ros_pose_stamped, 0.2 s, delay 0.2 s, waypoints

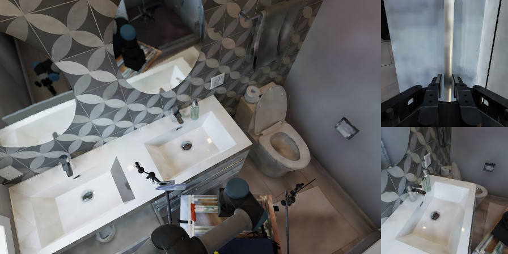R -342 659 -107, 77 35 -53, 46 27 85, 17. Camera -411 242 1472, 53 0 -85, 1 -100 0
pose: {position: {x: -0.3419, y: 0.6590, z: -0.1073}, orientation: {x: 0.453, y: 0.748, z: 0.399, w: 0.276}}
gripper: {position: 0.0173}

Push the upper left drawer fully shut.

pose: {position: {x: -0.3199, y: 0.6709, z: -0.1064}, orientation: {x: 0.454, y: 0.749, z: 0.401, w: 0.268}}
gripper: {position: 0.0172}
